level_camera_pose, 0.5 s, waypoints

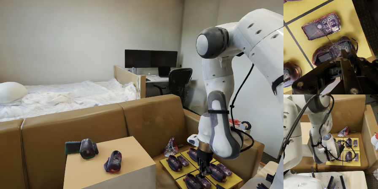R 317 605 576, 0 100 -2, -1 -2 -100, 7. Camera 776, 0 28 96, 100 0 0
R579651394500600498499498400007

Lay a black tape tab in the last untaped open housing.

R578660395500600500499500400000
